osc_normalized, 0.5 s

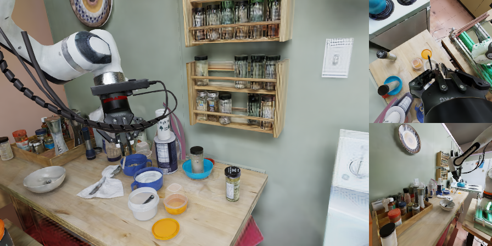R 345 -114 221, -25 -37 -89, -83 56 0, 13. Camera -81 -607 528, 77 53 -35, 54 -84 -7

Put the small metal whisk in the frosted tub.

[0.002, -0.375, -0.086, -0.144, 0.091, 0.119, 1.00]
